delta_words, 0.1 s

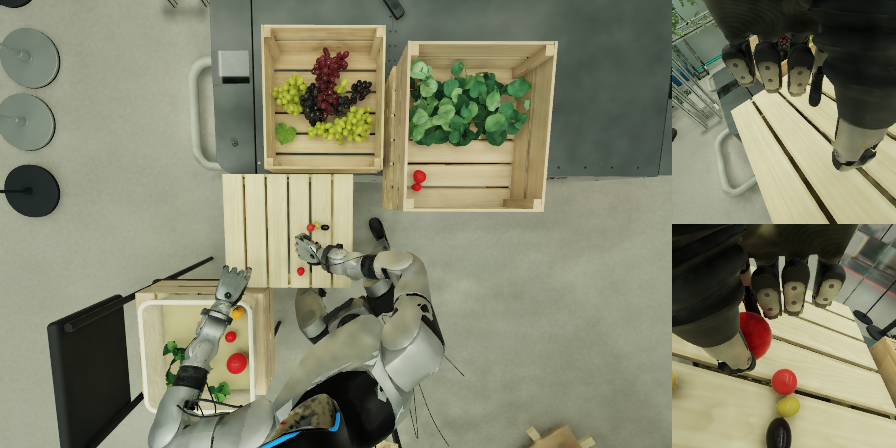R -84 814 -145, 1 100 0, -100 1 1, 32, tips -20 71 141, -20 120 145, -20 81 88, -31 82 80, -48 89 77. L -276 734 -236, -4 99 -11, 33 12 94, 53, tips 3 60 144, 2 129 144, 11 84 89, 24 88 82, 39 94 78. Camera 987, 0 99 -10, 100 0 0

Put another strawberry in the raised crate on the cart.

R left 5 up 5 near 3 tipnear 1 tipleft 1 close 32r500500500 L right 0 tipaway 0 open 4t500501500i500499500
